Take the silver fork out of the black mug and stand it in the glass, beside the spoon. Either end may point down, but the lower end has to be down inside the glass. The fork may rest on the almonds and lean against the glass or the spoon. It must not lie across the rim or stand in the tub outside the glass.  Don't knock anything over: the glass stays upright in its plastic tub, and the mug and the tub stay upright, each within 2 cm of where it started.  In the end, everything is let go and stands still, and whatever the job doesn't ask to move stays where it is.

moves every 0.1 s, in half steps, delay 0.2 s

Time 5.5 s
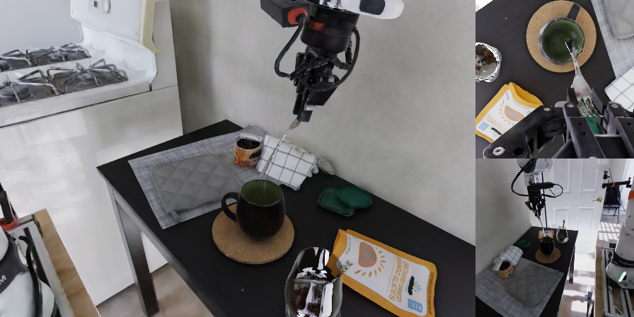C533 R531555374486599503487495599023e435457324

R515454425496482493490
R518474419497478495490
R519484411497476495490
R519490404497474495490
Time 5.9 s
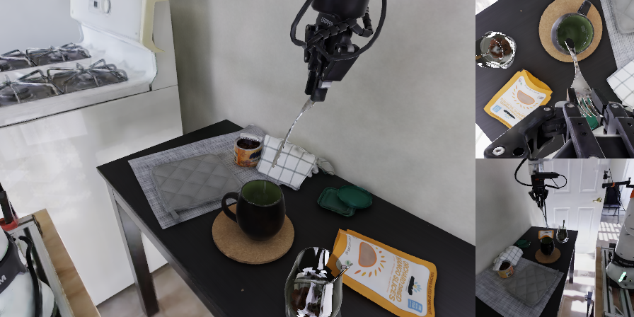C533 R534546365491599504481494598023e430456320

R519492397497474495490
R518492395498474492490
R516492404498474492490
R510492428498480492490
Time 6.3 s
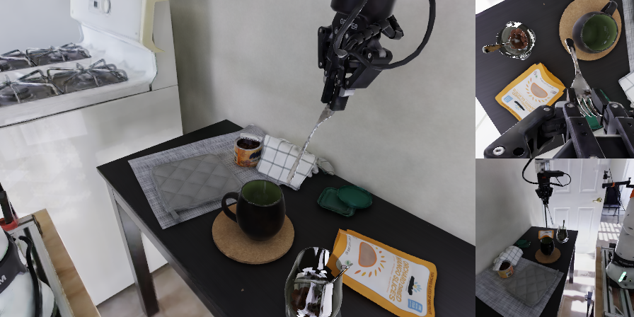C533 R538546351492600503470494595023e430456318

R507494439498482492490
R508494448498482492490
R506496449499484494490
R508494451497486495490
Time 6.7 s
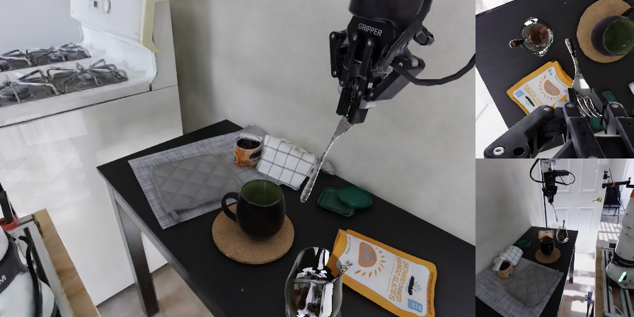C533 R540545342494600504463494593023e429455316

R506494456497488495490
R504494467497490495490
R503494470497490495490
R503494470497490495490
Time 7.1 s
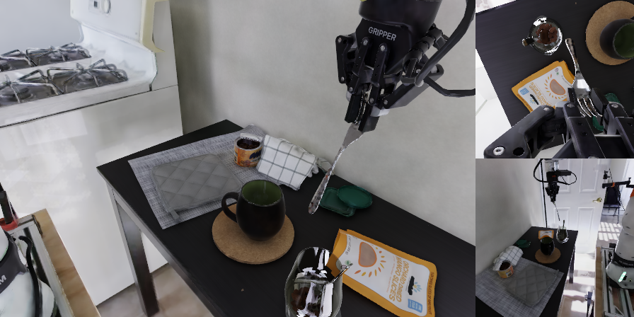C533 R542545337495600504459494591023e429455315

R502494468497490495490
R504494467497490495490
R502494468497492495490
R500494474497492495490
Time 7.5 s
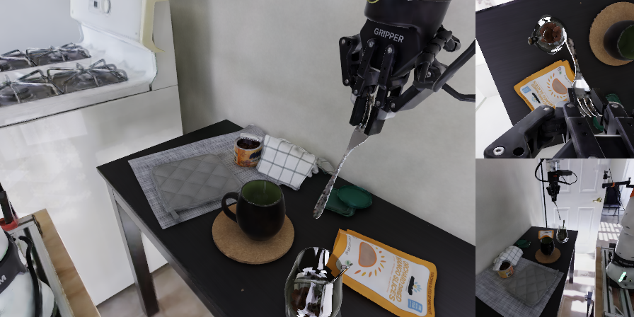C533 R542545335495600504457494590023e429455315

R499496479495494496490
R497496483495494496490
R496496486495494496490
R496494486496494498490
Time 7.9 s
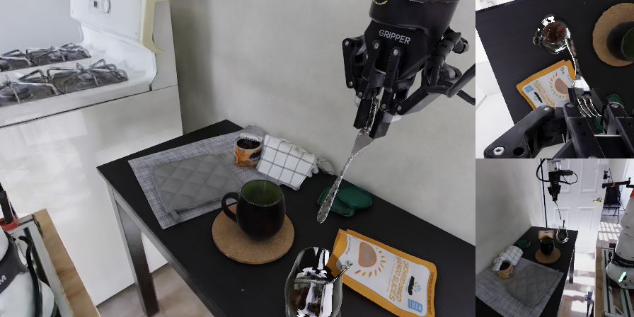C533 R543545334496600504456495589023e429455315

R497494488496494498490
R497494490
R498496492
R498498497
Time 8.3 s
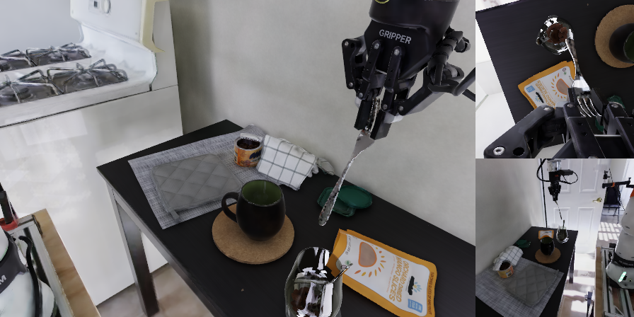C533 R543545332496600503454496589023e428455315

hold
hold
hold
hold
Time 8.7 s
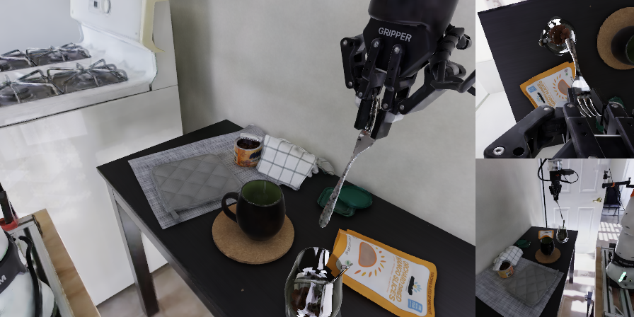C533 R542544332497600502453497588023e427455314

hold
hold
hold
R503524498
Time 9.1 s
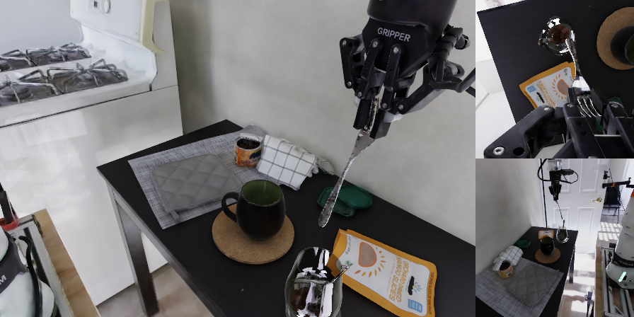C533 R542544332497600502453497588023e427455314

R505546497
R505574497
R506592499
R506594499
R505596501
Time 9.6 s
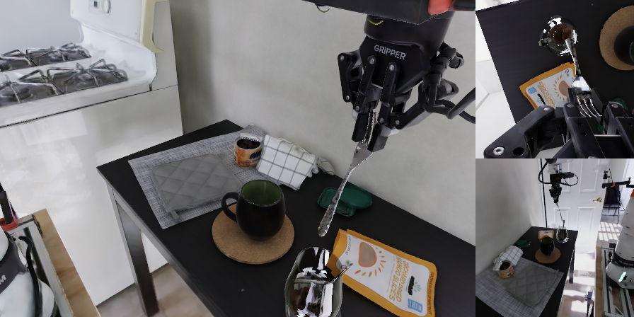C533 R543552331498600502453497588023e429455315

R505596501
R504592502
R504594502
R505590504
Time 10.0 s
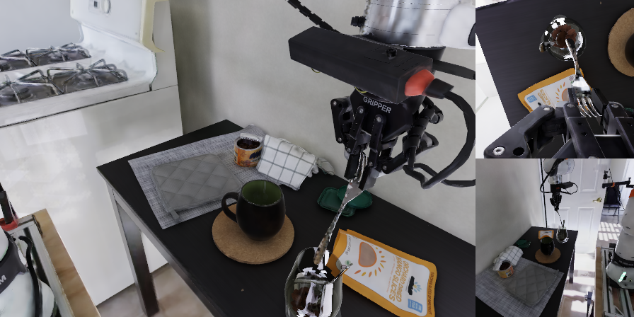C533 R543566331497600501453498588023e433456316

R503584505
R504562507
R506552506
R506542506
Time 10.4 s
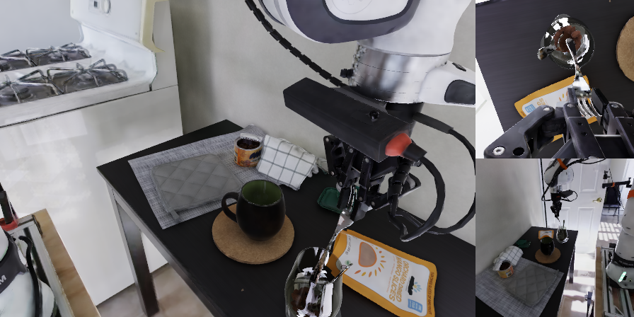C533 R542579331497600500453499588023e438458318

R506540506
R503536505
R503534505
R503526505
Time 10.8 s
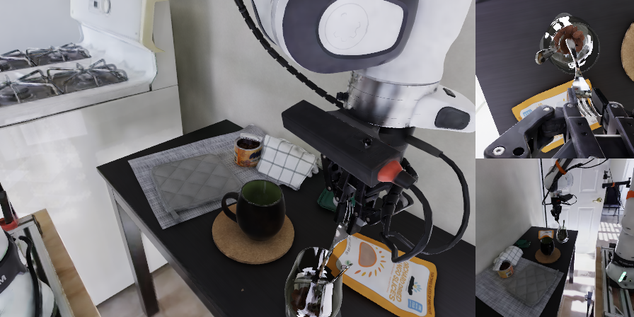C533 R543584331497600500452499588023e441459319

R505524504
R505522504
R505524504
R503524505
